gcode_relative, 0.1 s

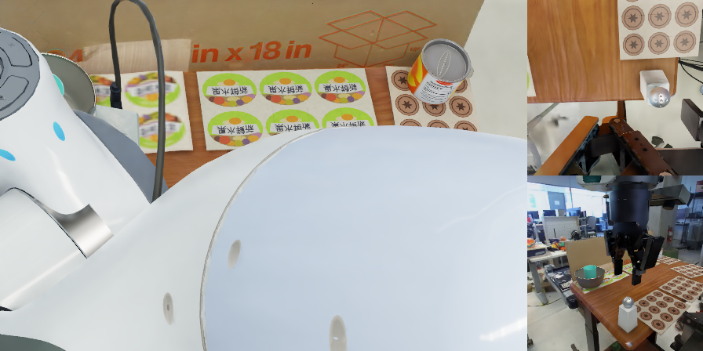R 417 261 128, 3 0 -100, -100 -4 -3, 55. Camera 159 196 861, 43 -20 -88, -8 -98 19

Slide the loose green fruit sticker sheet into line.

G91 G1 X8.7 Y-9.5 Z0.8 A0.1 B0.0 C0.4 S58.9
